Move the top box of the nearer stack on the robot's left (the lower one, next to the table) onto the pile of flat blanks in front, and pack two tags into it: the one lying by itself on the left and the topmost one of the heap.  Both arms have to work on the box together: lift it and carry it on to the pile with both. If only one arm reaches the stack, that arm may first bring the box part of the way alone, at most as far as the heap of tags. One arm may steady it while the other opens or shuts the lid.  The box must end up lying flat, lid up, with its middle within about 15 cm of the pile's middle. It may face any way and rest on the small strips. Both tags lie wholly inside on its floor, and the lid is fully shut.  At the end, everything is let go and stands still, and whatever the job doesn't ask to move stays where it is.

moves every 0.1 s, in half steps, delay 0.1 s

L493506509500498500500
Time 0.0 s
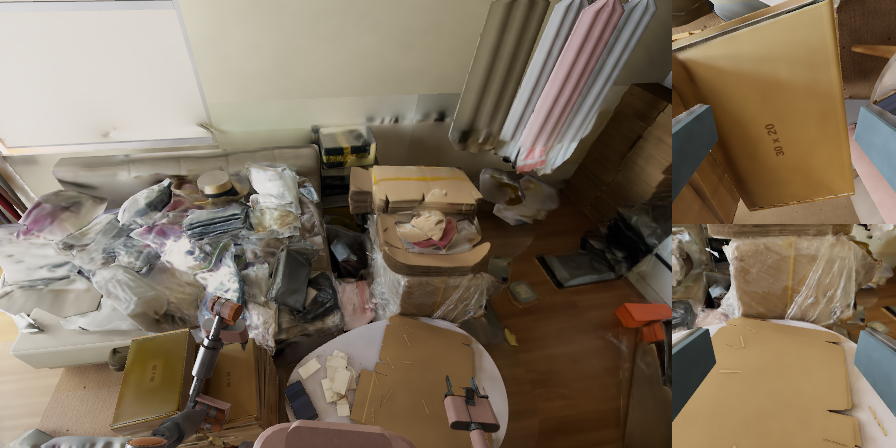C545 R613792355507532594600500492078e613772202 L408799386498600498600502493078e396777326

L485512517498496500500
L470524532498488500500
L457534545498484498500
L446544556496480498500
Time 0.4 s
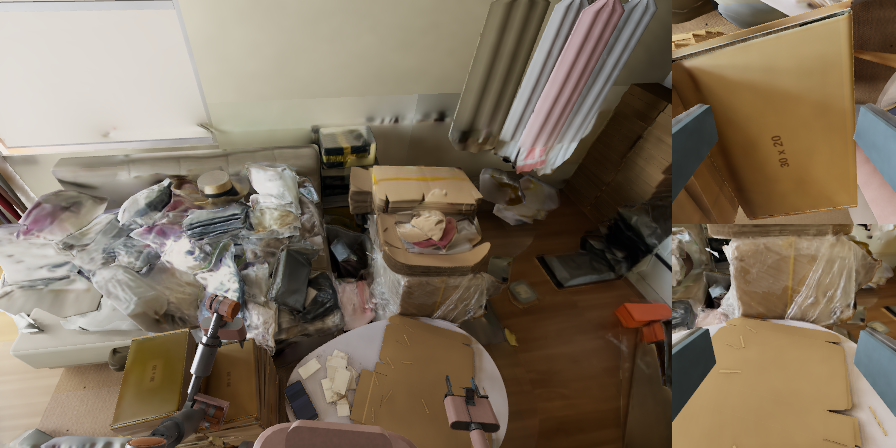C545 R613792355507532594600500492078e613772202 L403803390499600498600501499078e395776327

L439548561496478500500
L442546557496480500500
L448540552498482498500
L463528537498486498500
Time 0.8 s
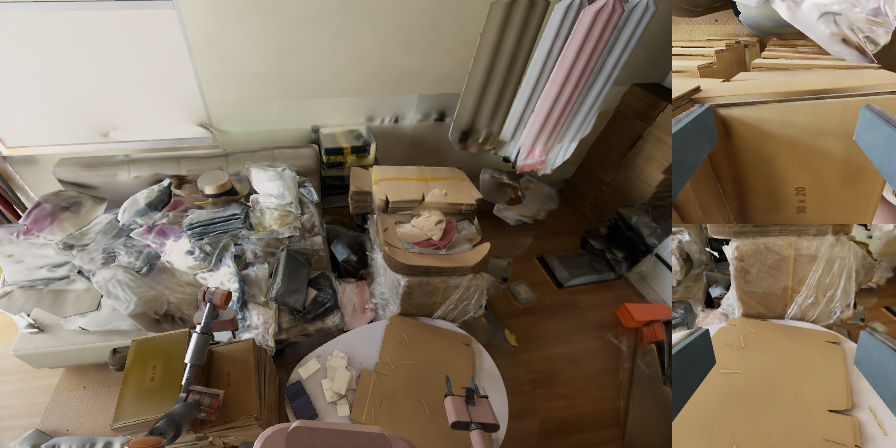C545 R613792355507532594600500492078e613772202 L390813403500600496599501516078e390772331

L476516524498492500500
L489508511
L498502504
hold
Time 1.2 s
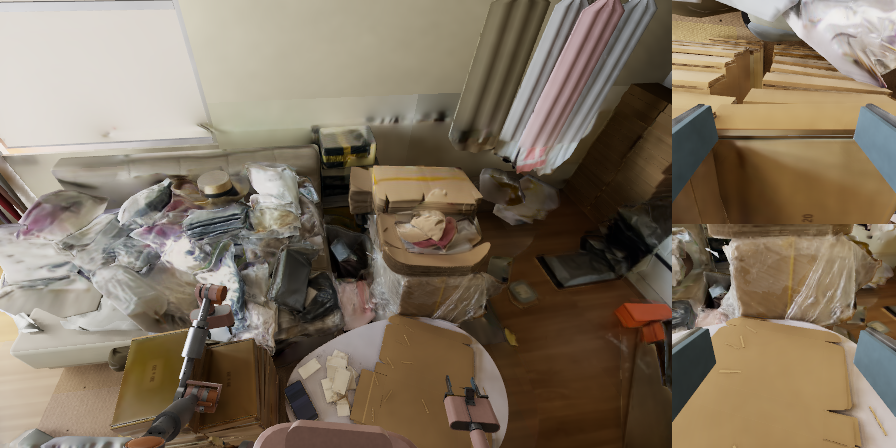C545 R613792355507532594600500492078e612773202 L387815406500600495598501520078e389770334

hold
R486502501496500506486 L502508502
R472506500493500515486 L500518502
R442510501486500529483 L500534500
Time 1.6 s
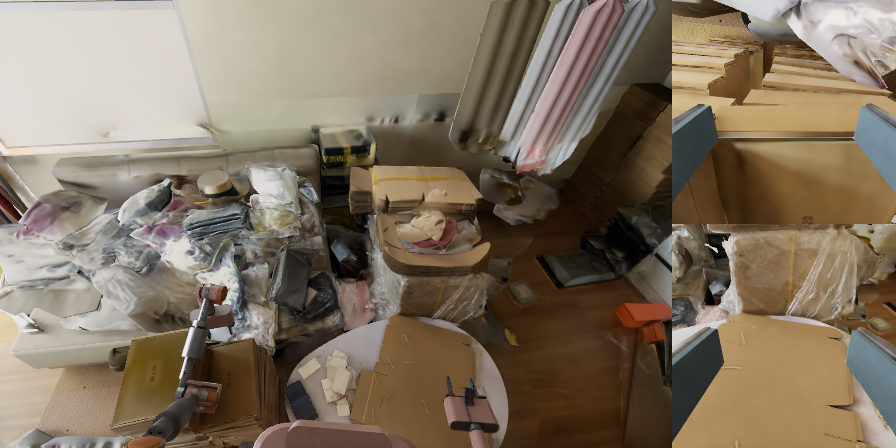C545 R611794355506536593600504492066e610774204 L387817407500600496598500520078e389770333

R418512500481500542486 L502546498
R396514502478502550482 L503548490
R386514505476502554485e405530544 L507546483
R382514505476500558482 L514532475
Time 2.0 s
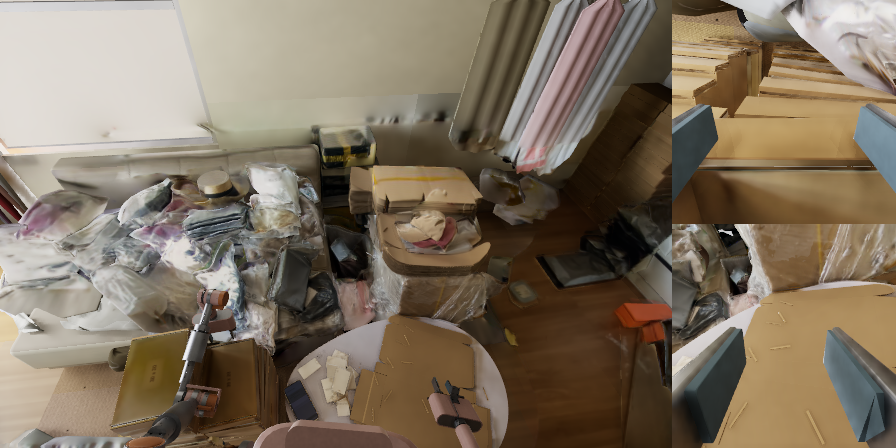C545 R594798355494549587594532488042e600778209 L387825406501600496598500520078e389772330

R382514503476502558486 L519518466
R384514503474500556482 L525510460
R382516503474500558485e460518547 L531504455
R384514505474500556482e479516540 L533502455
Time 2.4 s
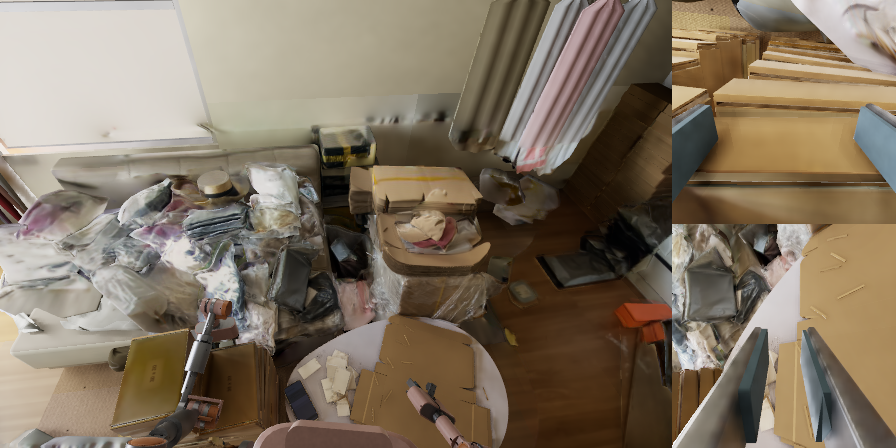C545 R569801355472557577572566478016e584782218 L391828399500600495598501520078e391777324

R382516501474498554486 L533502455
R380516501478496548500 L533500457
R377520498481494544500e500510524 L531500461
R371524494488486529500e526516524 L522496478
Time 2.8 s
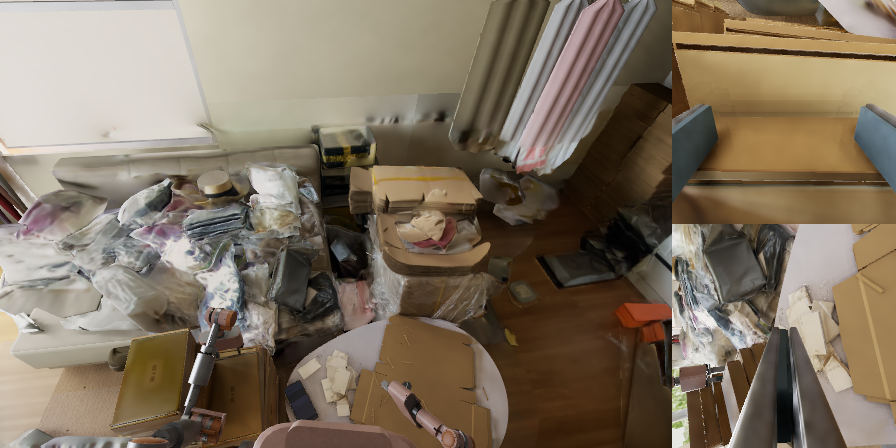C545 R544805355449554567543583465000e577784226 L397828390500600495598501520078e394782317

R369530488493476515500 L515492491
R365530487497474508500 L506474504
R361530487500472504500e516520549 L501458512
R358530485502470502500e525524560 L496452496498512498483
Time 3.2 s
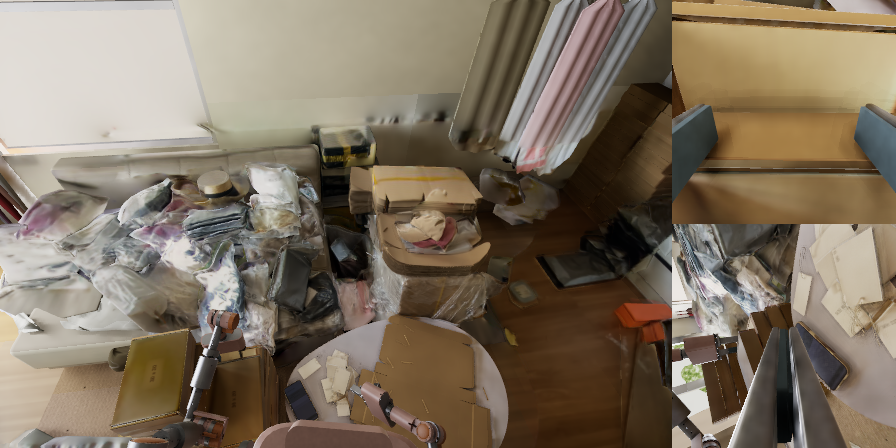C545 R516811353434551555538586467000e578787232 L400825387500600494598501520078e395783316

R360530481504468500500 L492452477498524496483
R362530483502470502500 L484468449495544492479
R360530485500472504500e492512583 L478484427493560491483
R365530487500472504500e497510593 L475498412489566491479
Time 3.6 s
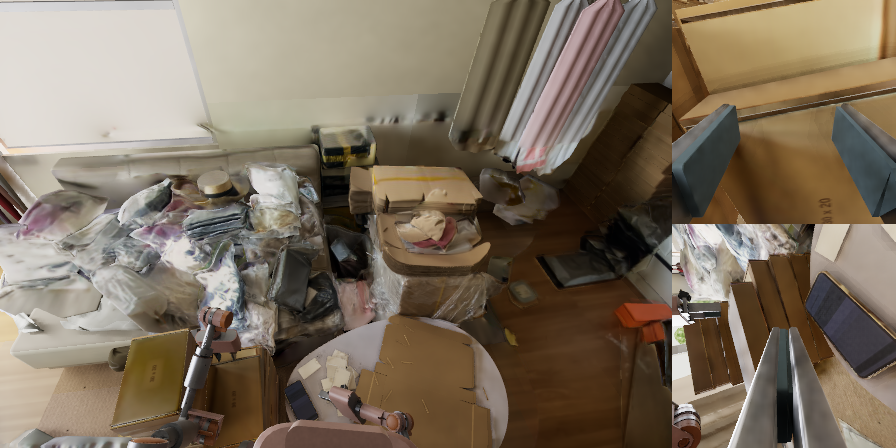C545 R487818350423549540543587477000e578790245 L398817381503600492600497494050e390782315

R371530488502472502500 L473504406489570489483
R389530495500480500500 L470506402489572489480
R404528500500486500500e478492574 L468506402491572489483
R424526506500492500500e491494569 L470506402491572489483
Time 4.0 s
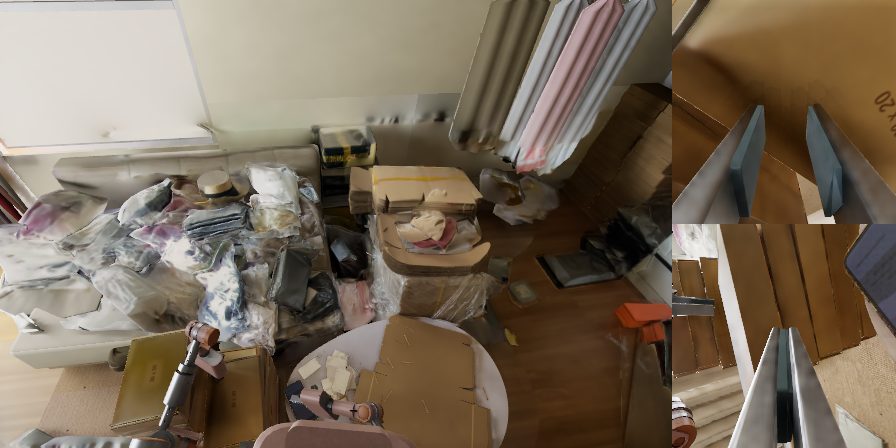C545 R463824349416547527545588485000e573790261 L392817361505598483582486444021e376783304

R441530513 L470504400489572491487
R451526512 L473504410489566491493
R457522509 L474504420491558493500
R469516508e501494542 L481504443494540494500
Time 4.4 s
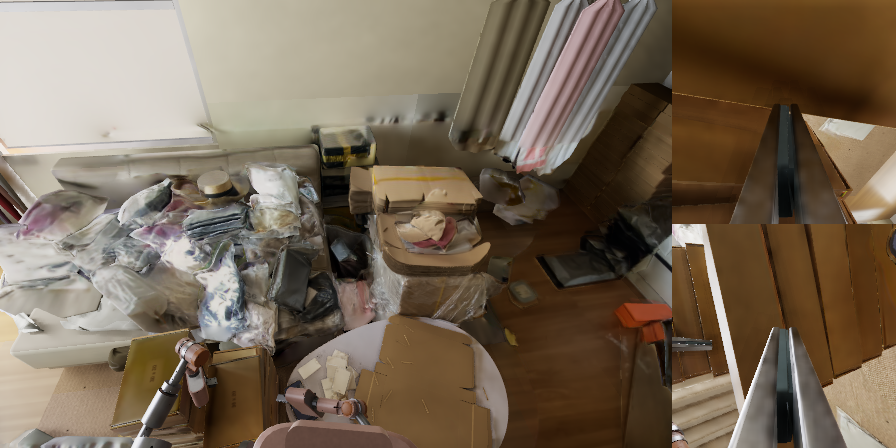C545 R451830351416548525546588486000e569788272 L387818342501597475542477412000e363780292

R480510506e515498541 L489504463496524496500e486496475
R492508499 L495502482498512498500e499502488
L498500494
L500500500
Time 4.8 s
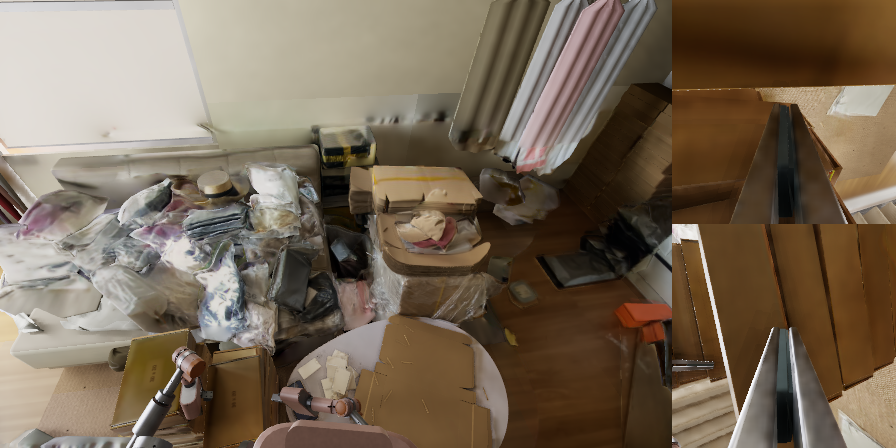C545 R447831352416547525545588486000e569787277 L385818335499596472526473407000e358779286

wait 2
R498500504 L498514502
R498500506 L496528502
R498498504 L500534502
Re520502525 L506536500
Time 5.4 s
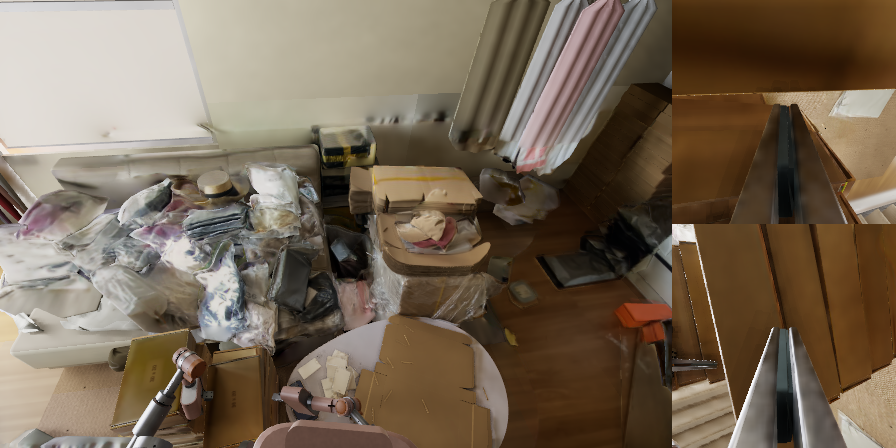C545 R447832353416548525546588486000e570787279 L385821336500596473526474407000e358779285

Re524502530 L514530501
L518522503500500496500
R500502498 L525512506501502492500
R498500500 L529504506501502492500e524514500
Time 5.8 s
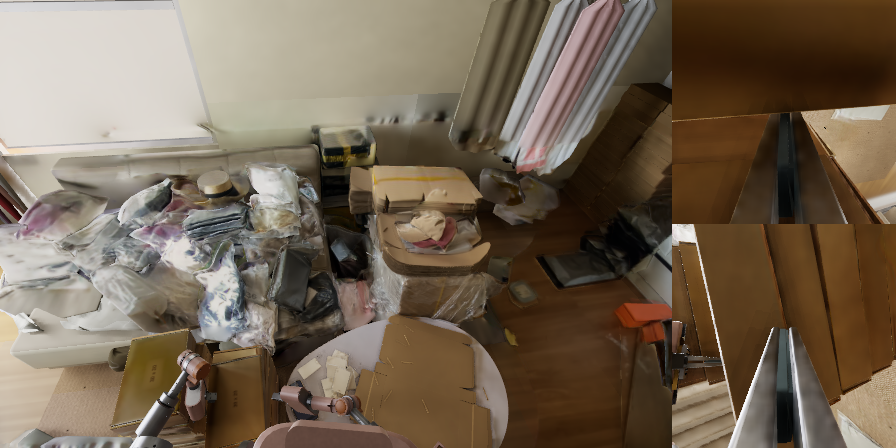C545 R447832353416548525546588486000e572787282 L386827337500596473526474407000e359780284

R492498499e514498527 L529500506501502492500e524514502
R488498497e512496529 L525500506501502492500
R490492499 L521492506502502494500
R496488502 L519486509502502496500
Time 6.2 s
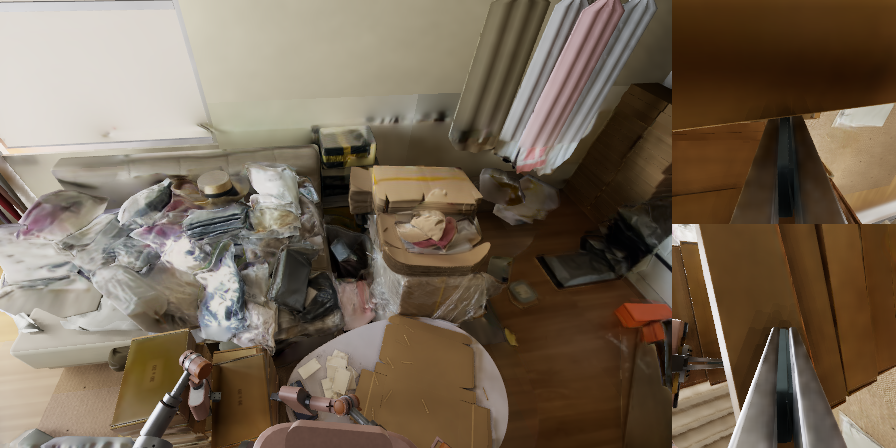C545 R446831353416548526546588486000e573787284 L391827337504596473523473407000e363782284

R500478504 L517478511
R504470506 L517474511
R504474504e520498521 L515480509
R502482500e520498523 L513486507
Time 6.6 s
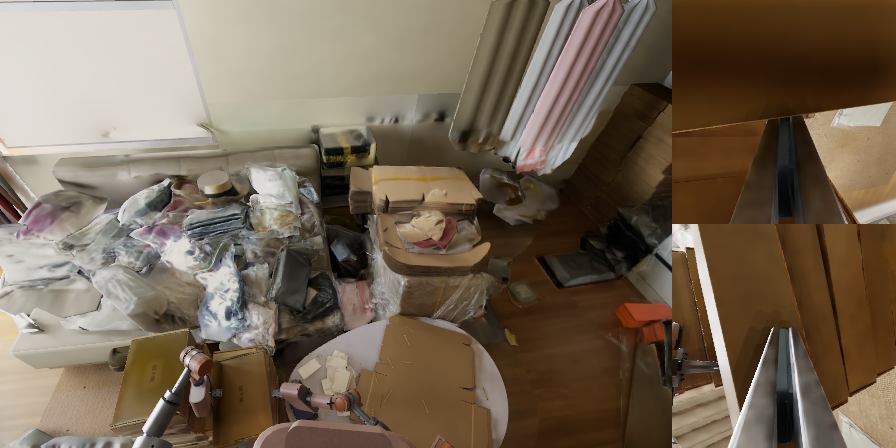C545 R447828355416548526546587485000e574787286 L392823339504596473523473407000e364782287

R498490496 L510492505e514506505
R496494496 L508498503e512506501
R496496494 L506500502
R496496494 L506500502
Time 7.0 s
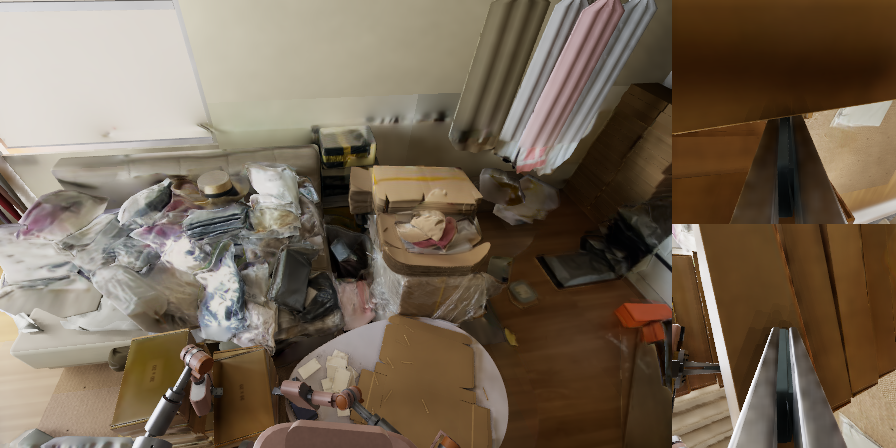C545 R448826356416548526546588486000e577787288 L393821339505596473523473407000e366783288

R496496496 L506502502
R496496496 L506502502
R496496494 L506500502
R496496494 L506500502
R502496496 L514500503500498496500
R508494497500496502500 L523498506502496494500
R524492502 L539498509501494492500
R539492505498496498500 L553496512501490492500
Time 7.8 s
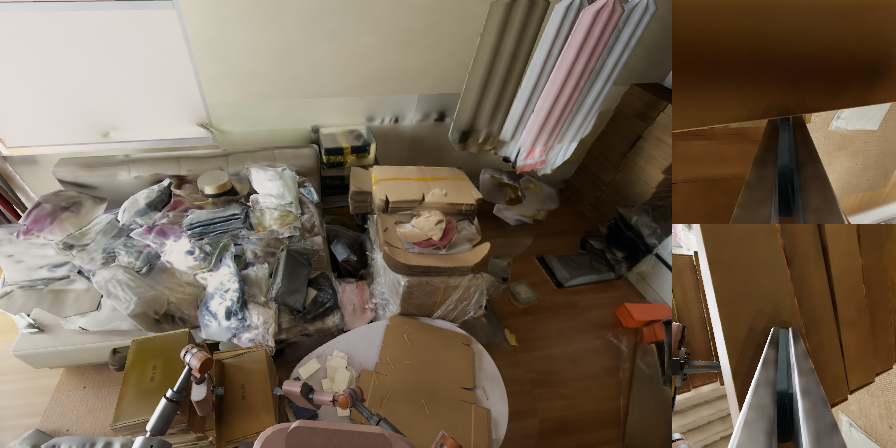C545 R450826356416548525546588487000e579787289 L395821339507596474525473407000e368783289

R559492505 L574494520505492492500
R575490506500500498500 L588494525509496491500
R589490505498504496500 L599492532514504495500
R594492501498504494500 L605492538518510497500e563514531
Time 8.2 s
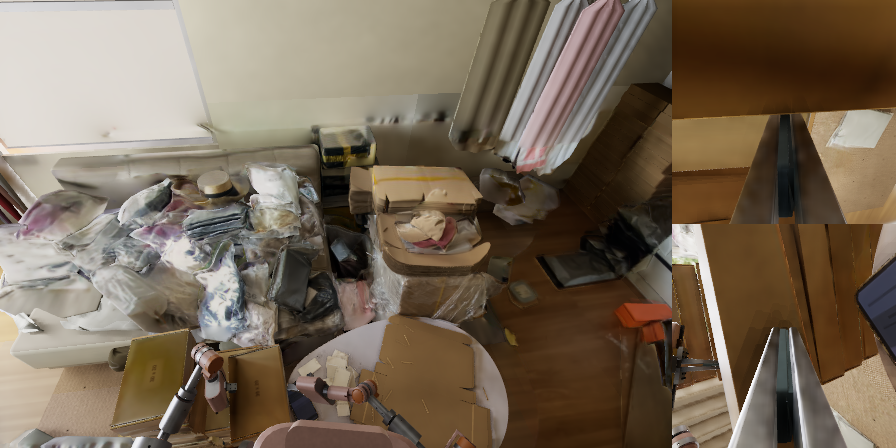C545 R464825359417550525548586487000e590789289 L409820343511597478528476407000e376786292

R602494496498508496500 L613494539520518496500e561512531
R608496492498512496500 L617496539522522496500
R611498483498516496500 L623498538524526496500
R613500477498518498500 L627502536524526496500
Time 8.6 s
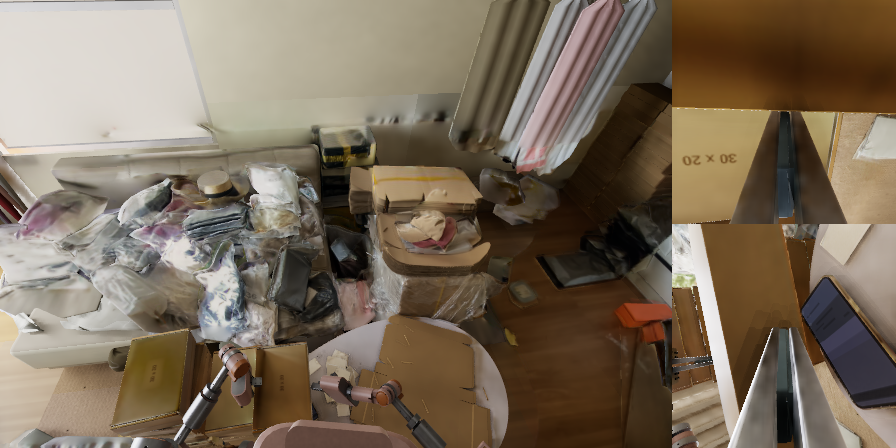C545 R487824359422554531551584482000e606791281 L430820351509599491516490402000e387788298

R612502473498522498500 L631502532524528496500
R612504471498524498500 L635502530524530494500
R612502471498524500500 L637504529523530492500
R610502469496524500500e550488398 L639504529523530492500
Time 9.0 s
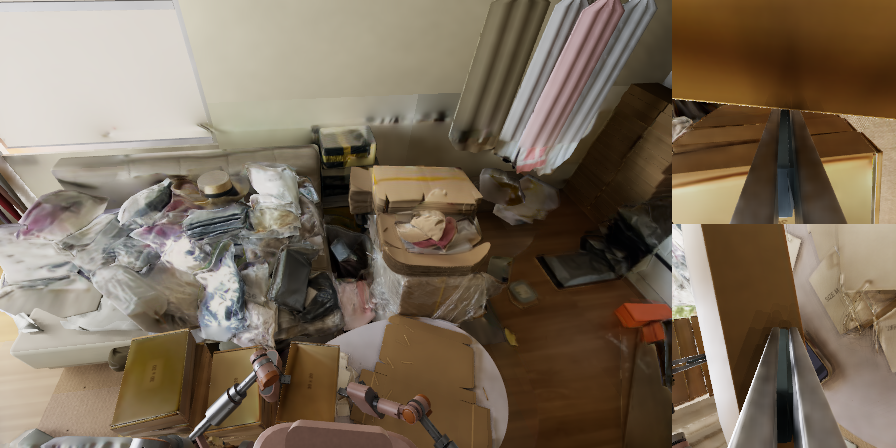C545 R515826354431557544549582471000e622790261 L459821360511599508493509401000e398788306

R606502470496524500500e540482397 L639504529521532490500
R602504468496526502500 L639504527521534488500
R592504465498528500500 L637504527521536486500
R585504461498528500500 L634504526519538486500
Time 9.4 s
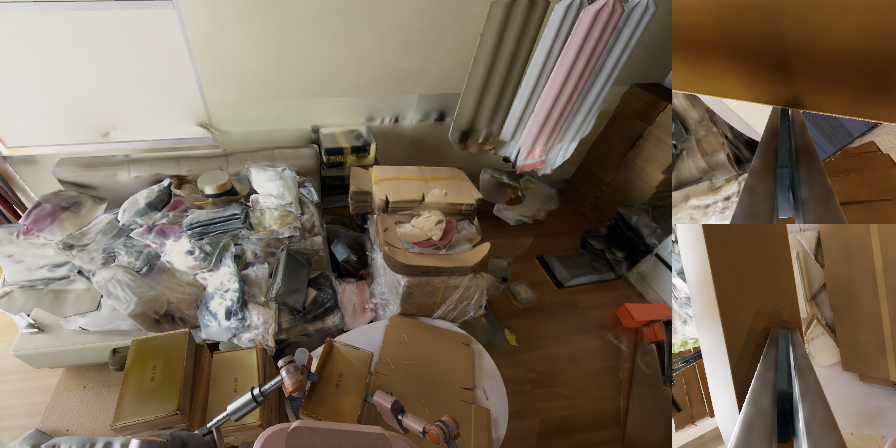C545 R536828350441559555545581462000e629787243 L482822367519596520474524407000e407786312

R577502460496530502500 L634504524519540484500
R571502460496532502500 L634504524519544484500
R565502463498532502500 L632506520517544483500
R562500467498534502500e446466400 L634508518515544481500
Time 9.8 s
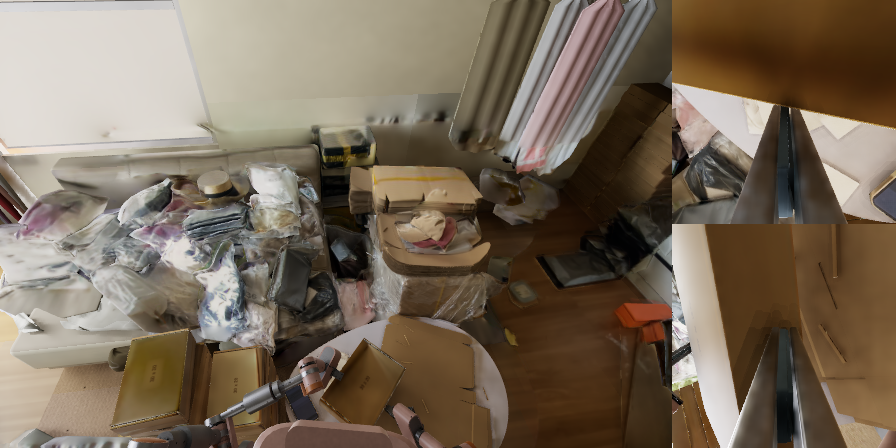C545 R555830341456562565537579451000e629780222 L509823375535590526450541424000e415783318

R558502471498534502500e435466409 L635508513511544481500e558478524
R558500475498534504500 L637508513511542481500e566474525
R549506480498528504500 L625514508509538481500
R539510487500524506500 L609520503507536481500
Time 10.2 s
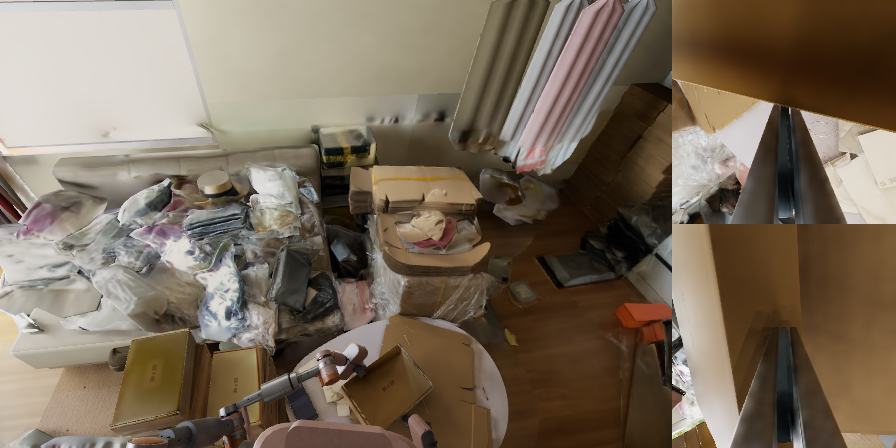C545 R569833334473564572526577441000e618774205 L536826380554582521434556450000e425778324

R526520494502516506500 L582530502505530486500
R516526499502510504500 L560538497503526492500
R504530502 L536544495504520496500
R496534502502500506500 L520546494504516498500e528492496
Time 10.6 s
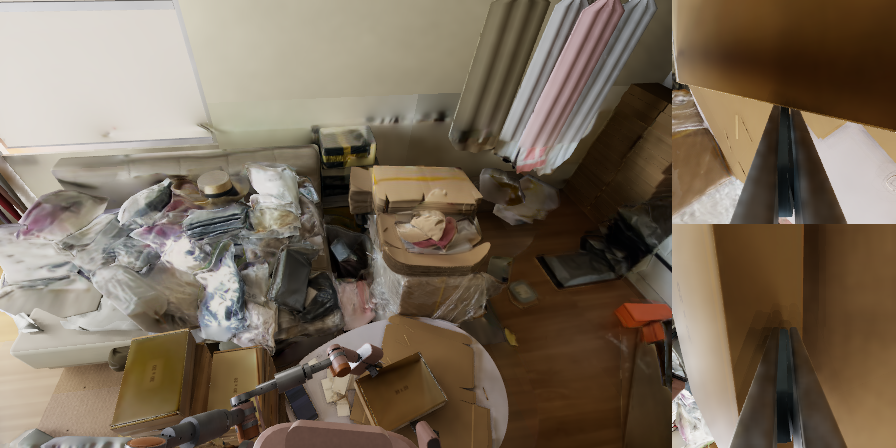C545 R576840331481565574520576438000e614771200 L551832382564576512430565470000e433772330

R490528503502498506500 L509540493502512500500e521498492
R490522505 L506532494500508500500
R490512505 L504524494
R490508505 L504516494500504500500
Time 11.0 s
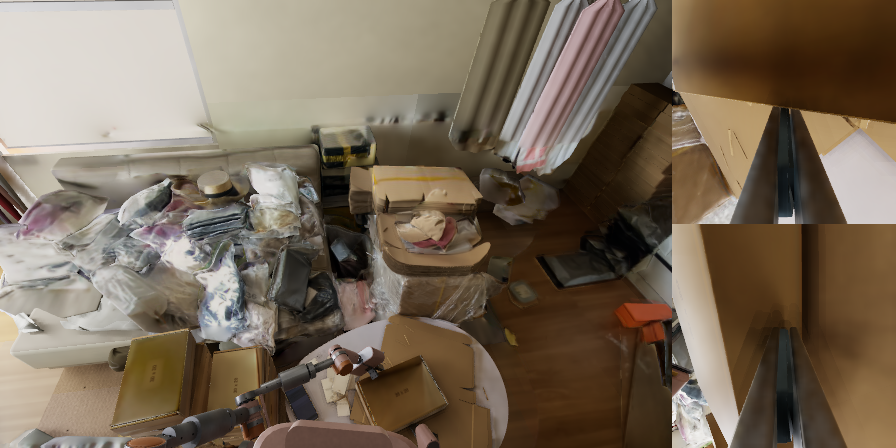C545 R577846331480564574519577439000e617772202 L553839383566575509428566477000e437770330

R490502505 L503508490
R490496505 L503504490
R490494505 L501502490
R490494505 L501502490
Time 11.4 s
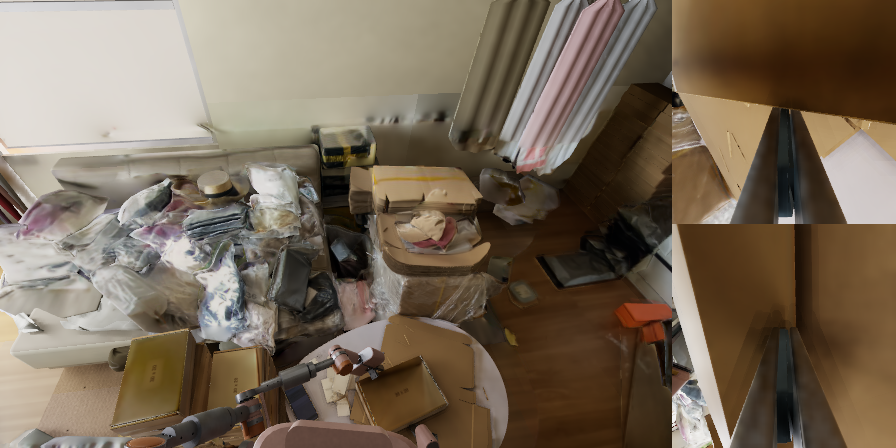C545 R577847331479563575519577439000e617772202 L553840383566575509428566479000e437769331

R490494505 L503502490
R490494505 L503504490
R490494505 L501504490
R490494505 L501502490
R490494505 L503502490
R490494505 L503502490
R490494505 L501504490
R492488499504498504500 L500504496
R494480494506498504500 L500502500
R494470496508500505500
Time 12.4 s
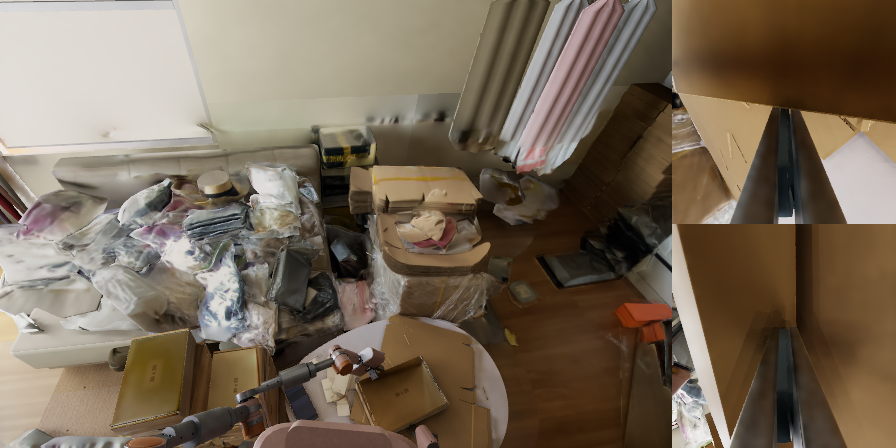C545 R577847331479563575519578440000e618771202 L553840382566575508428566479000e437769331

R490464501513500507500
R490460503517500509500
R490456505519500509500
R490460503519498509514
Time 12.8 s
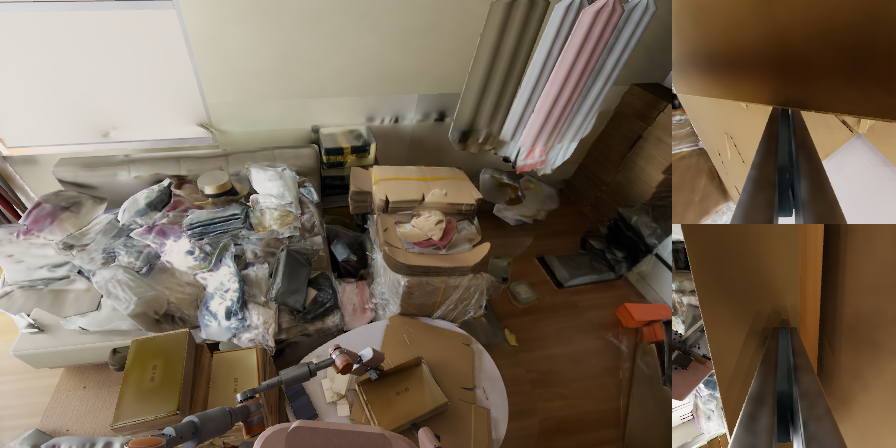C545 R577840331478555581517584448000e622768200 L553841382566575508428566478000e437769331

R490466501519498509512
R490468501517500509518
R490470501515500507513 L502502496
R490472503515500507518 L502502496
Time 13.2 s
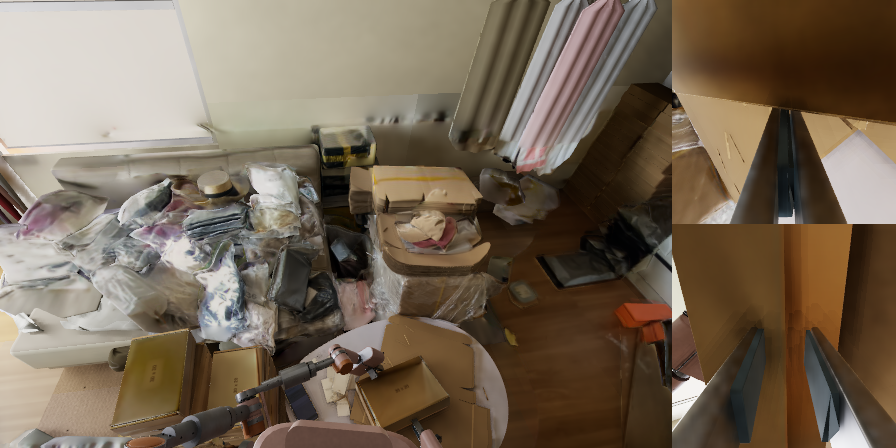C545 R576834331475543587514590459023e627766199 L553841383566575508428566478000e437769331

R490472505515500507514 L502500494
R491472507517498509508 L502500496
R489472511519498509505 L502500496
R489476511517498507500 L502500496
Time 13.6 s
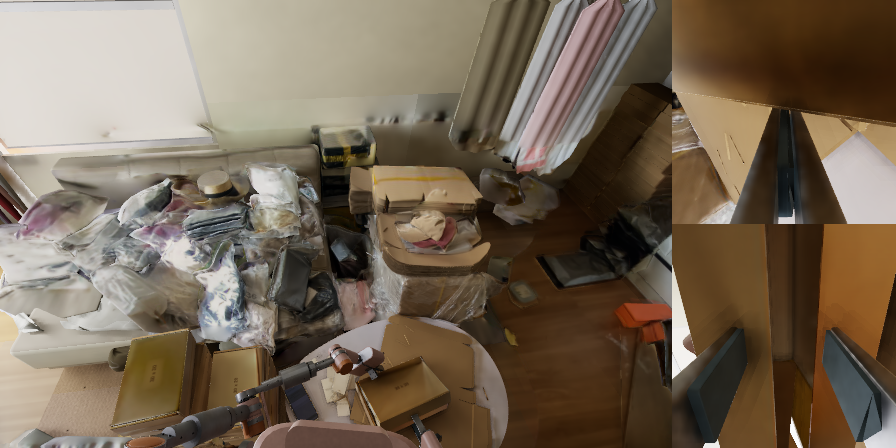C545 R576828332474531591510595470043e629766200 L553841383566575508428566478000e437769331

R489476513517500509500 L502500496
R489476511513500507495 L502500496
R491478509506498504495 L502500496
R492482503502498504495 L502502496
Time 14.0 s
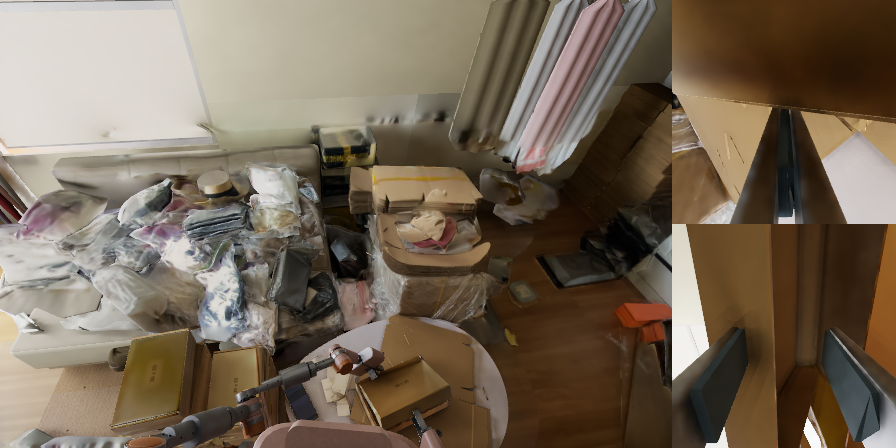C545 R575823335473521594507598480041e631767202 L553841383566575508428566478000e437769331

R494488498 L502500496
R490466505498500502500 L498496504
R489444513494500500500 L495494510
R487438519492500501507 L478488524496494500514
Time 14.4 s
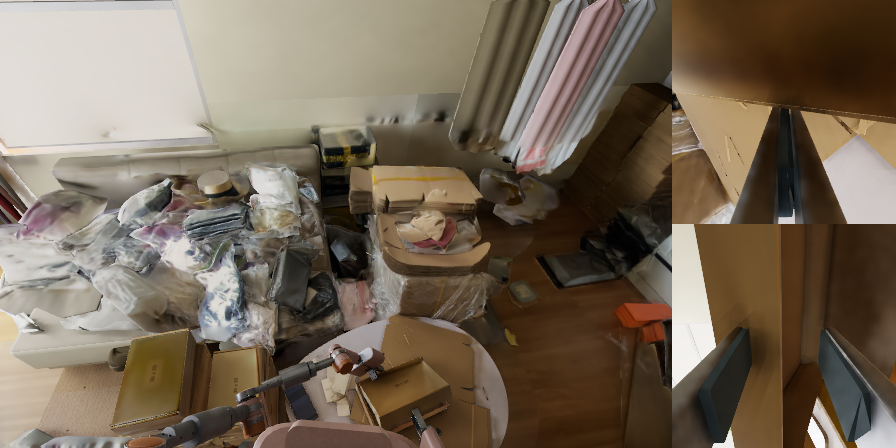C545 R574818336473522594508598479037e631766201 L553840382566575507428566478000e436769332

R490442521492500501507 L463482535492488499511
R484440529486488503516 L435476535484476497513
R481432536482476505514 L412476529476464498510
R478424548475464508515 L395474522472456498514e416542473
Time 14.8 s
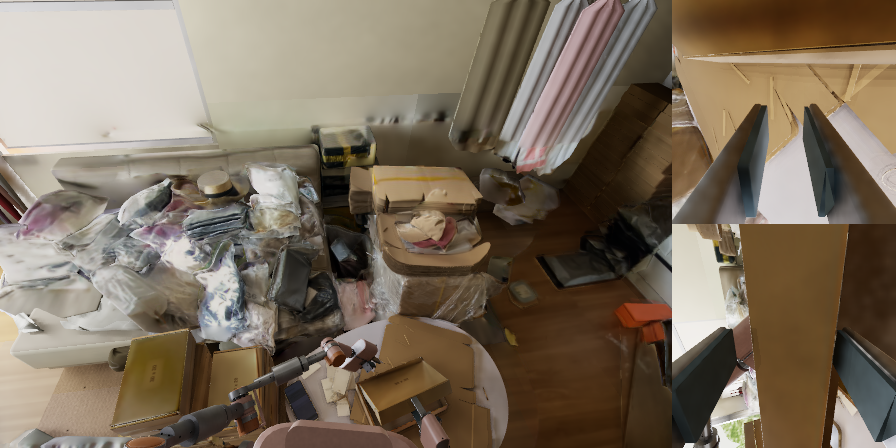C545 R572807341468532589509595470056e633766205 L545835387567574508433564461020e429771332

R472422556469454510512 L381480517468452499511
R471432564458456507505 L387482511468448501510
R472442572448464504500e530548728 L390490509468444505507
R472452580439480493500e458562762 L402500506471440508509
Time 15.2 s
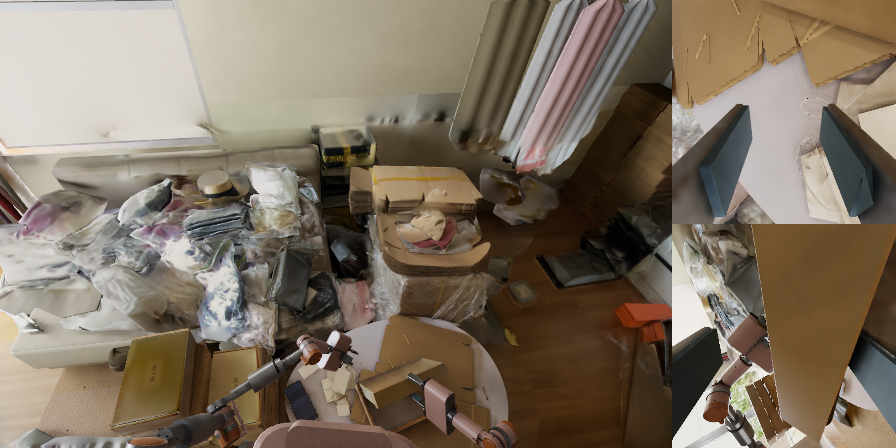C545 R568794353443552564515583446070e655770241 L521832390562577514456549425039e414779326

R469460585433494485500 L412508503471436512508e474520470
R469466593433504469500 L420512498471436516509e488512481
R469478589430508457500 L425514496473438518507
R470490579438506447500 L426514498473438518510
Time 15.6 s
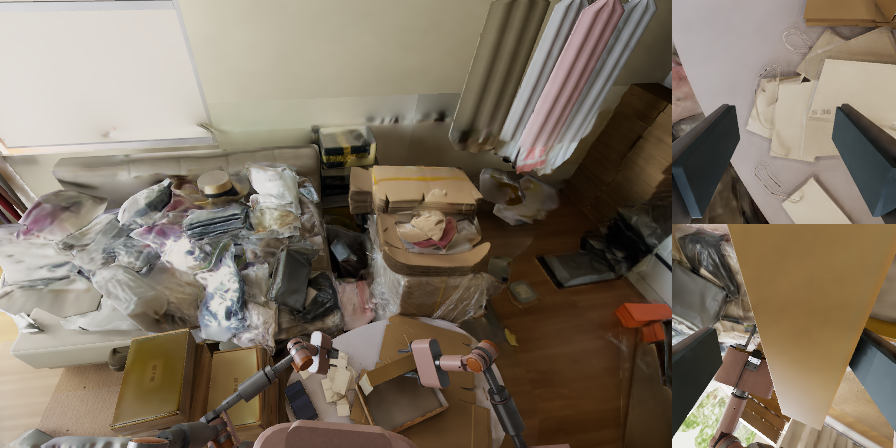C545 R564789369453584527524542412071e641773296 L502834390545587521496526403053e410783319

R476496572441504440500 L423514496471436518508
R482504558452502446500e361400639 L429514496471438516506e509492513
R482504552462500451500e365412597 L430516498471440516500e500486526
R483502537475498466500 L444526500479454514500
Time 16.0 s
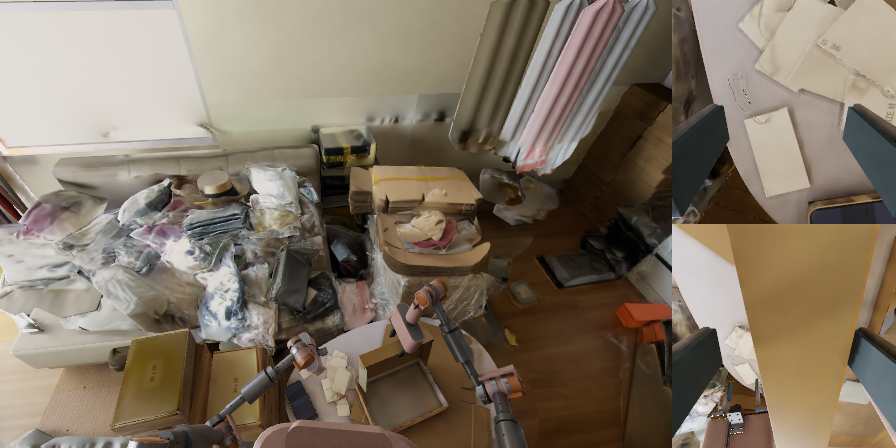C545 R560789383490599491529494404071e615754334 L487837388524596517540506409065e414783317

R490504529486500477500 L458538501485466511500
R495498516495500488500 L476548502491480507500e493492515
R500500506e478502500 L490550503496492502500e481492518
Re483512493 L496538502
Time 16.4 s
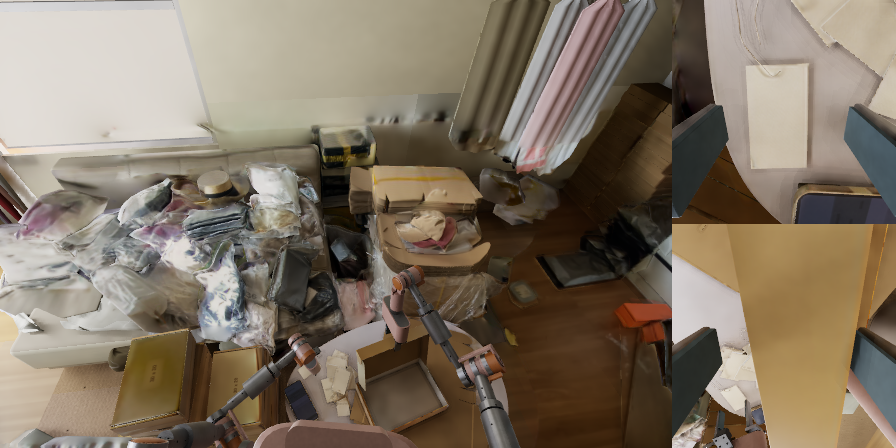C545 R558789387505598481528481406071e602745342 L480845388515598511559500419066e414782319

R498498504 L496526500
L498512502
L498504502e493494511
Le493494511
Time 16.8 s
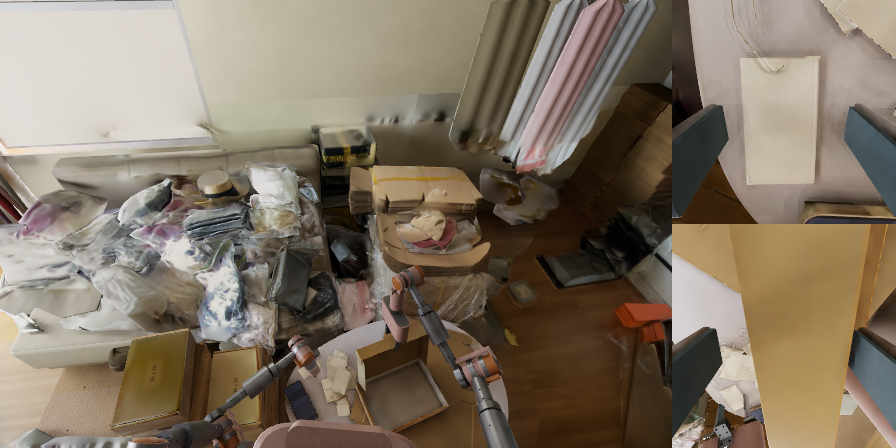C545 R558789387505598481528480406071e600746341 L479849388514598511560500420066e413782320

hold
hold
hold
L498506502
L496514502
